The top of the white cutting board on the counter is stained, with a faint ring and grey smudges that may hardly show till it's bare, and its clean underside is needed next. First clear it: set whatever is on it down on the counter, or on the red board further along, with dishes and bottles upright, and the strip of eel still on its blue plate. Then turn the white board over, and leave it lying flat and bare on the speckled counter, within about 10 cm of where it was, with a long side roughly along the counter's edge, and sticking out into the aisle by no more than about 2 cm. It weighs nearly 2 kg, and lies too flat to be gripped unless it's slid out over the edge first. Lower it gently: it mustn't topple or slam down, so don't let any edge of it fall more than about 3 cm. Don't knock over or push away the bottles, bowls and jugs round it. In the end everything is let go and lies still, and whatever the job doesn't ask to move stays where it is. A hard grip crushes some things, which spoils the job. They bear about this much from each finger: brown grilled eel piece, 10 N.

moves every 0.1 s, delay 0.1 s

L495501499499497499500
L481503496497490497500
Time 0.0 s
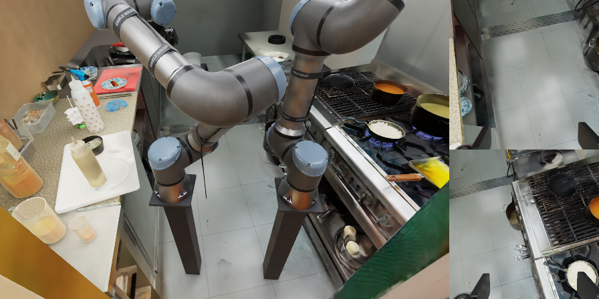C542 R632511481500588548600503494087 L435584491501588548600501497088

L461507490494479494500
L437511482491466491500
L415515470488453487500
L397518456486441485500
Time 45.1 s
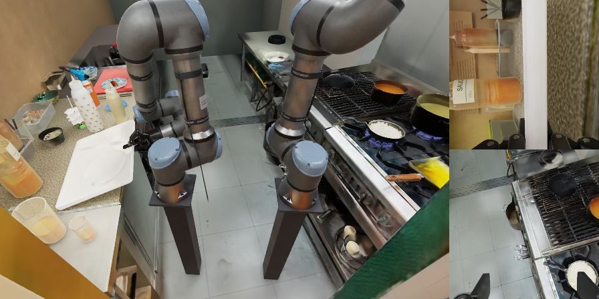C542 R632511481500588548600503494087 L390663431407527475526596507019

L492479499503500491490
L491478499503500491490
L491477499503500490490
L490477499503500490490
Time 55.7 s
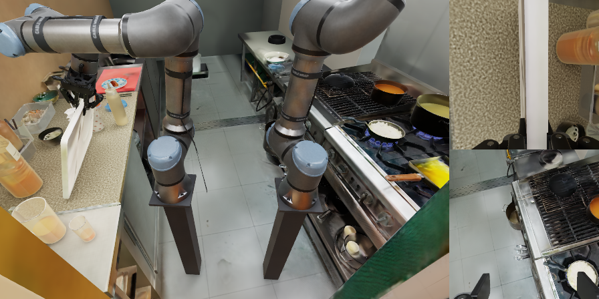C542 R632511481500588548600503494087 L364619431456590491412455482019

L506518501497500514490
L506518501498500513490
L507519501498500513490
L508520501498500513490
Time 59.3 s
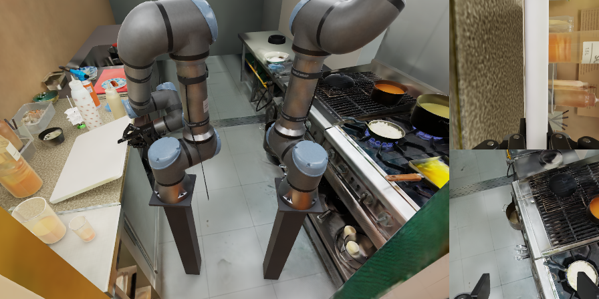C542 R632511481500588548600503494087 L385660436407530481471405493019

L507523499497500510490
L507523499497500510490
L507523499497500510490
L507520499497500508490
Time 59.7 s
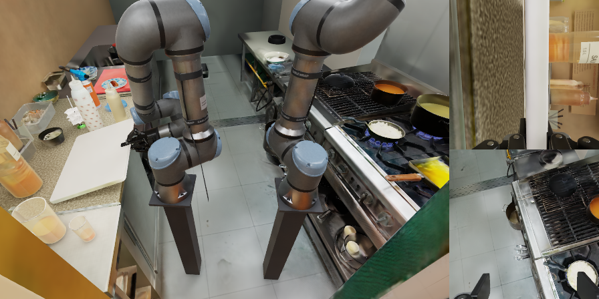C542 R632511481500588548600503494087 L386666436404522481478402495019

L506519499498500508490
L505517498498500507490
L504516498498500506490
L504515498498500506490
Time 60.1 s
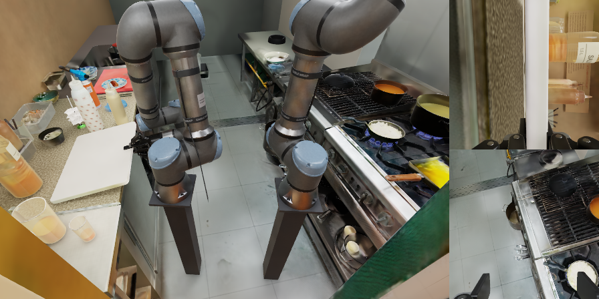C542 R632511481500588548600503494087 L387670436403515480485401496019

L503514498498499505490
L503513498498499505490
L503512498498499505490
L503510498498500504490
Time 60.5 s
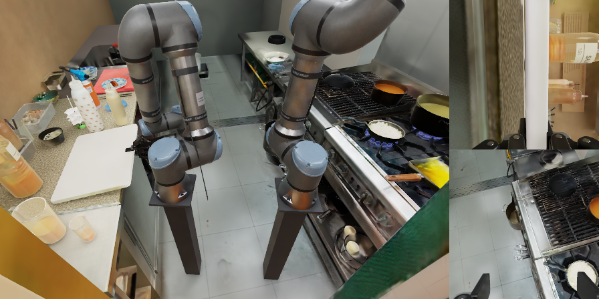C542 R632511481500588548600503494087 L388673436403510480490401497019

L502509498499500503490
L502508498499500503490
L502508498
L502508498499500503490
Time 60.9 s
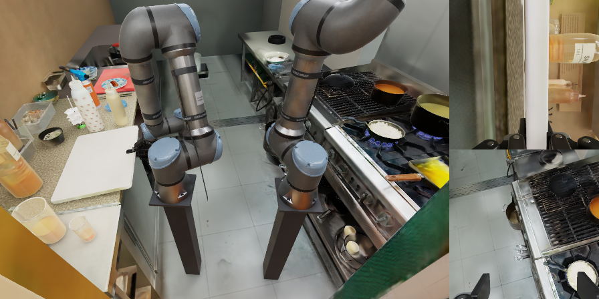C542 R632511481500588548600503494087 L388675436402507480493400498019

L501507498
L501506498
L501506498499500502490
L501505498
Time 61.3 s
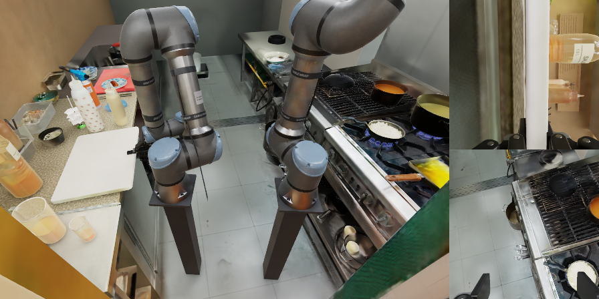C542 R632511481500588548600503494087 L388677436402505480496400498019

L501505498
L501505498498500502490
L501504498
L501504498
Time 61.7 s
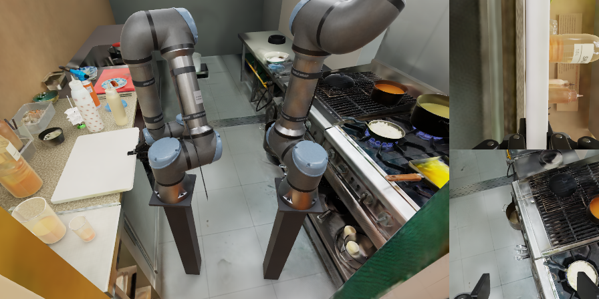C542 R632511481500588548600503494087 L388678436402503480497400498019

L502504498
L502504498499500501490
L502505498
L501505498499500502490
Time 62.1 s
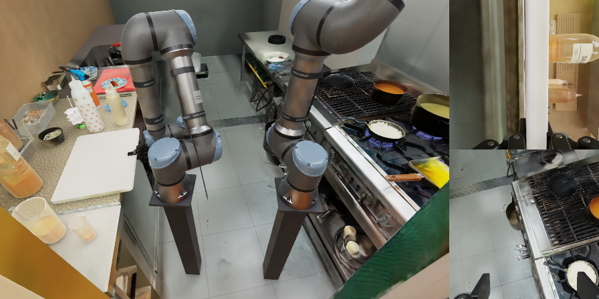C542 R632511481500588548600503494087 L389679436402502480498400499019

L501504498
L501503498499500501514
L501502498499500501512
L501502498499500500512
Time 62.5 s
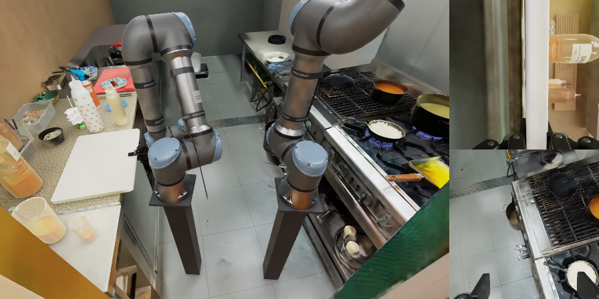C542 R632511481500588548600503494087 L389680436402500480500400499019

L501501498499500500512
L501501498499500500505
hold
hold
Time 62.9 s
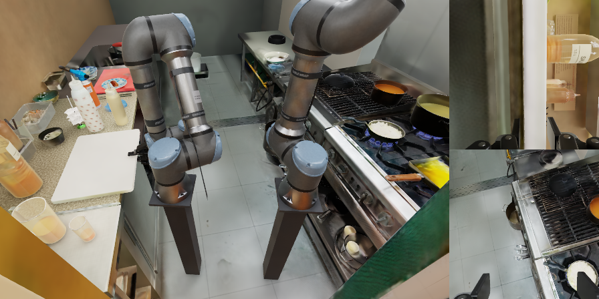C542 R632511481500588548600503494087 L389680436402500480500400500031

hold
hold
hold
hold
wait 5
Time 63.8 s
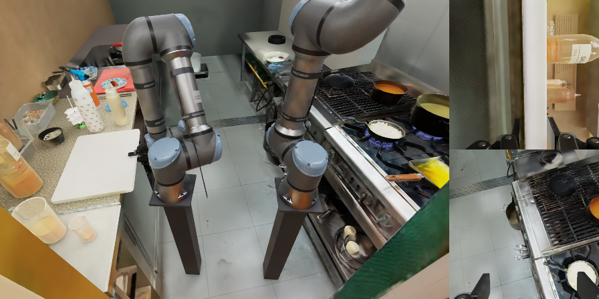C542 R632511481500588548600503494087 L389680436402500480500400500031

L505500502
L511500503
L517500504
L521500505
L523500505
L524501505
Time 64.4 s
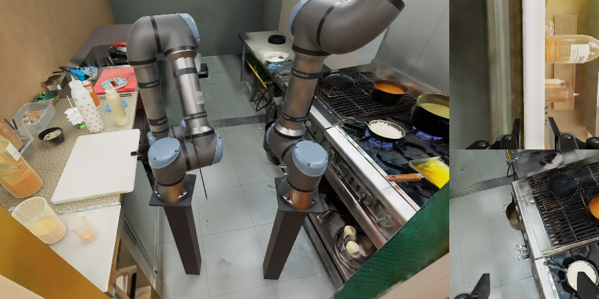C542 R632511481500588548600503494087 L392680437402500480500400500031

L524501505
L518501503500500500469
L512500502500500500469
L507500501500500500469
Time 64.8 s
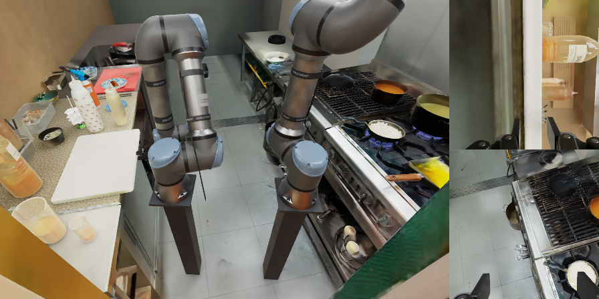C542 R632511481500588548600503494087 L398680438402500480500400500031

L504500501
L502500500500500500483
hold
hold
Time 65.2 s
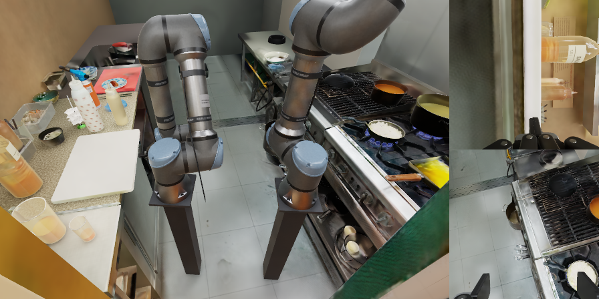C542 R632511481500588548600503494087 L399680438402500480500400500000

hold
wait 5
L497500500
L495500499
L494500499
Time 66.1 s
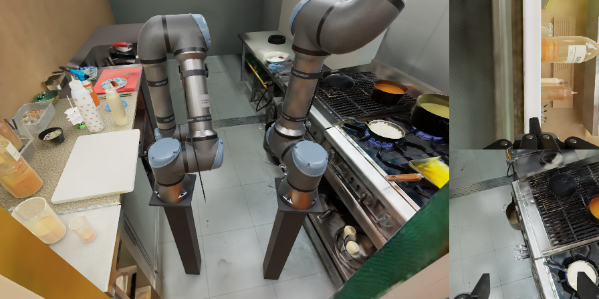C542 R632511481500588548600503494087 L399680438402500480500400500000

L492500499
L492500498
L492500498
L488500497
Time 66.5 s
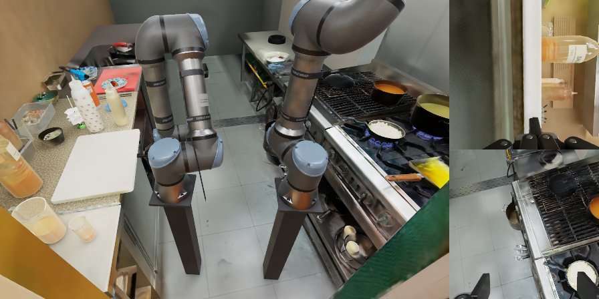C542 R632511481500588548600503494087 L397680438402500480500400500000

L484500497
L480500496
L478500496
L477500495
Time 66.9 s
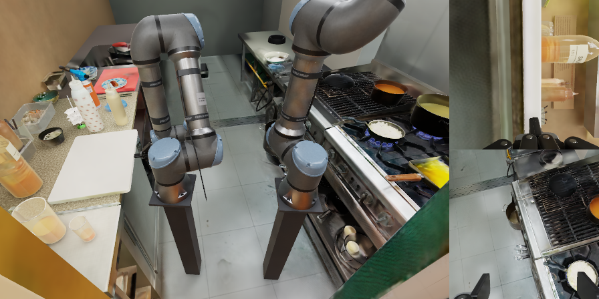C542 R632511481500588548600503494087 L394680437402500480500400500000

L476500495
L477499495
L487495498500500500516
L497492500500500500516
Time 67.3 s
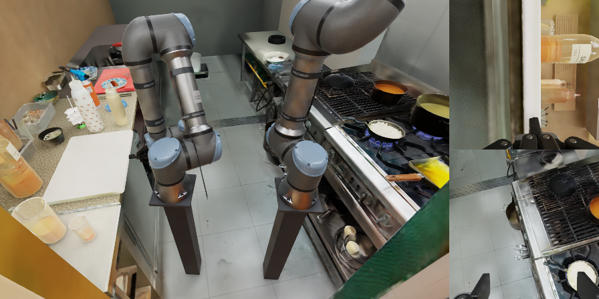C542 R632511481500588548600503494087 L388680436402500480500400500000

L506488502500500500516
L512485503500500500516
L515485503
L516484504500500500516
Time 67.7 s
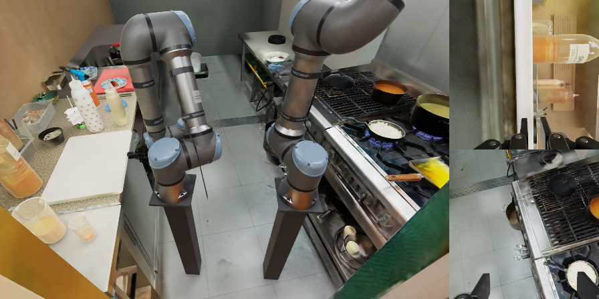C542 R632511481500588548600503494087 L389677436402500480500400500016

L517484504500500500516
L517484504500500500516
L518483504500500500515
L517484504
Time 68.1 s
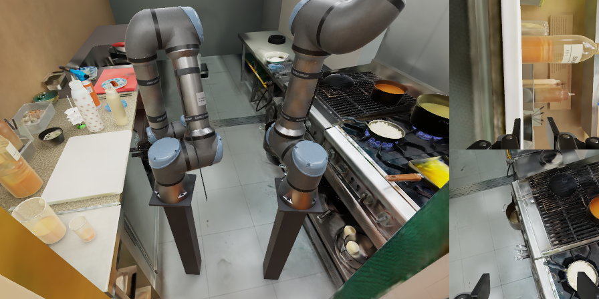C542 R632511481500588548600503494087 L393674436402500480500400500031

L512488504
L508492503
L504496502
L502498501
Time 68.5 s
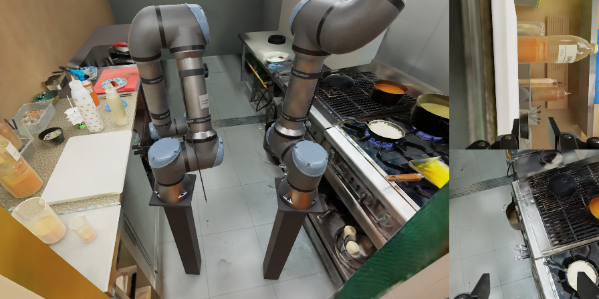C542 R632511481500588548600503494087 L396671437402500480500400501032

hold
hold
hold
hold
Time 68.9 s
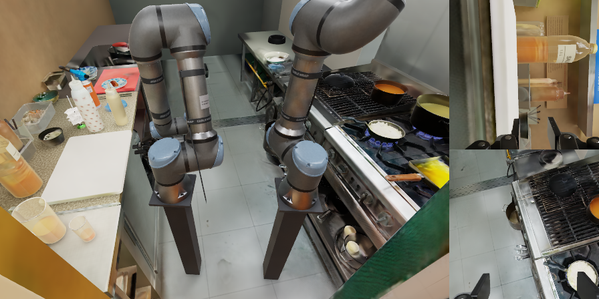C542 R632511481500588548600503494087 L396670437402500480500400501032

hold
hold
hold
hold
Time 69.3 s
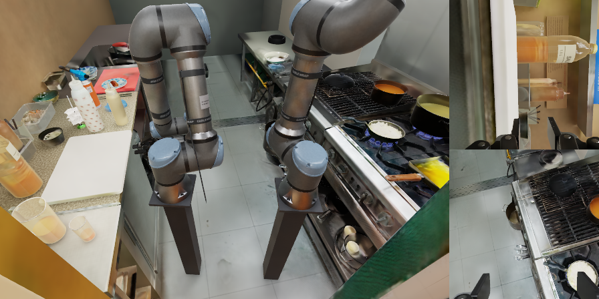C542 R632511481500588548600503494087 L396670437402500480500400500032

hold
hold
hold
hold
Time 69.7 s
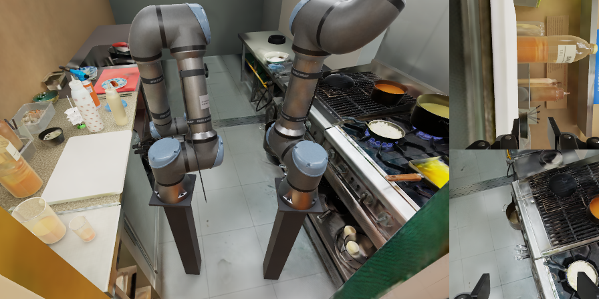C542 R632511481500588548600503494087 L396670437402500480500400500032

hold
hold
hold
hold
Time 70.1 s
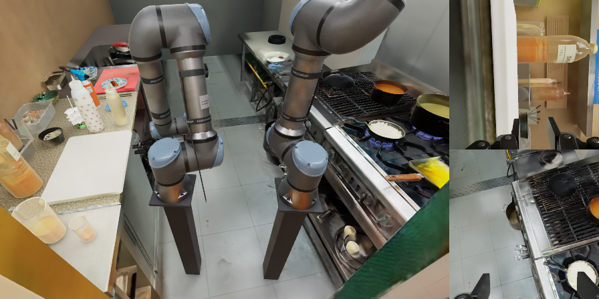C542 R632511481500588548600503494087 L396670437402500480500400500032

done
